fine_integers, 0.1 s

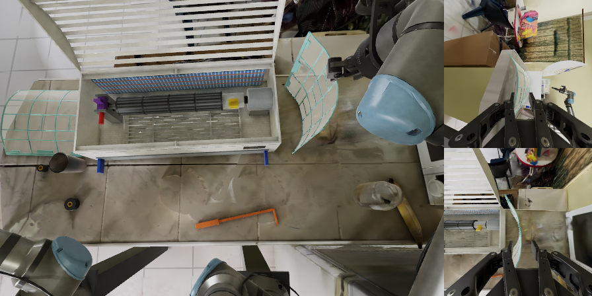R 564 -464 345, 25 0 -97, 4 -100 1, 45. L 582 639 74, 28 -91 -31, 9 -30 95, 36. Camera 295 -217 852, 21 4 -98, 0 -100 -5
56364,-46379,34471,31156,627,3965,4504,58153,63943,7413,18686,2789,2050,3612

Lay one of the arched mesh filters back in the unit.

56915,-46087,31871,31169,742,4137,2754,58152,63941,7409,18669,2786,2049,3600
